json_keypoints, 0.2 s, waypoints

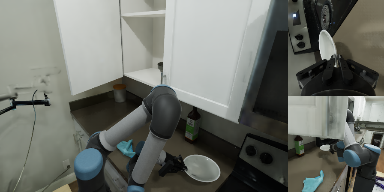R 441 -194 91, 65 -50 -57, -45 34 -82, 8. Camera -178 -551 828, 61 68 -40, 74 -67 0
{"arm": {"points": [362.7, -133.4, 159.4, 447.4, -198.3, 102.7, 434.6, -188.8, 79.6]}}

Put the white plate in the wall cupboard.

{"arm": {"points": [353.0, -90.2, 171.1, 438.0, -151.0, 111.1, 428.7, -144.2, 94.5]}}
